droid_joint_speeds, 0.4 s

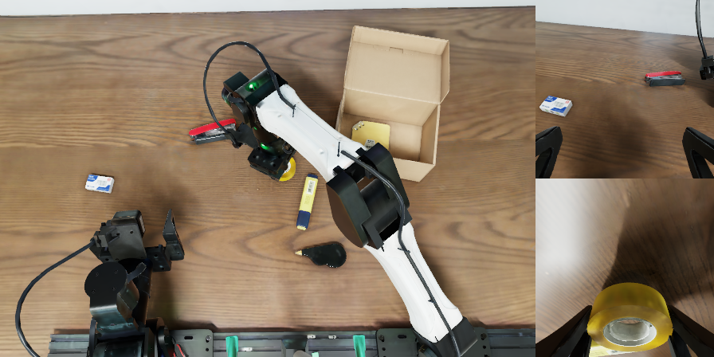R joints 37 146 129 -84 3 -21, 356 19 26, -13 -16 -98, 86 -50 -3, 55. L joints 7 0 8 -28 4 -2, 218 263 138, 93 4 -36, 7 -100 6, 93. Camera 28 37 895, 33 1 -95, -1 -100 -1

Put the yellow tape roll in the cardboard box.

[-0.20, -0.48, -0.24, -0.01, 0.03, -0.23, 0.55, 0.00, 0.00, 0.00, 0.00, 0.00, 0.00, 0.00]
